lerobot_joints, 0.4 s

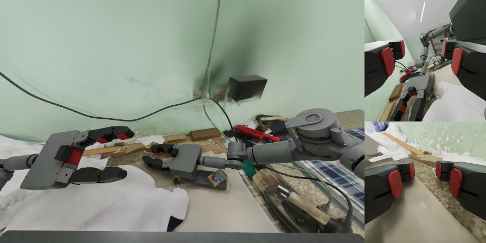R joints -9 95 -42 -57 83 -26 21, 598 187 27, 33 91 -24, 94 -35 -5, 65. L joints -51 33 117 -110 -32 -97 3, 387 181 297, -2 -98 18, -91 -6 -41, 106. Torso joints 492. Base. Camera 131 -1 588, 82 1 -58, 1 -100 0
{"right_j1.pos": -8.7, "right_j2.pos": 95.2, "right_j3.pos": -41.7, "right_j4.pos": -57.4, "right_j5.pos": 83.3, "right_j6.pos": -26.4, "right_j7.pos": 20.9, "right_grip.pos": 61, "left_j1.pos": -51.3, "left_j2.pos": 32.9, "left_j3.pos": 117.0, "left_j4.pos": -110.0, "left_j5.pos": -31.5, "left_j6.pos": -96.9, "left_j7.pos": 3.4, "left_grip.pos": 100, "t1.pos": 492.2, "forward.pos": 0.0, "left.pos": 0.0, "turn_left.pos": 0.0}

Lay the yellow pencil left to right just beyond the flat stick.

{"right_j1.pos": -8.8, "right_j2.pos": 97.6, "right_j3.pos": -42.8, "right_j4.pos": -55.4, "right_j5.pos": 81.6, "right_j6.pos": -27.1, "right_j7.pos": 23.7, "right_grip.pos": 61, "left_j1.pos": -51.3, "left_j2.pos": 32.9, "left_j3.pos": 117.0, "left_j4.pos": -110.0, "left_j5.pos": -31.5, "left_j6.pos": -96.9, "left_j7.pos": 3.4, "left_grip.pos": 100, "t1.pos": 492.2, "forward.pos": 0.0, "left.pos": 0.0, "turn_left.pos": 0.0}
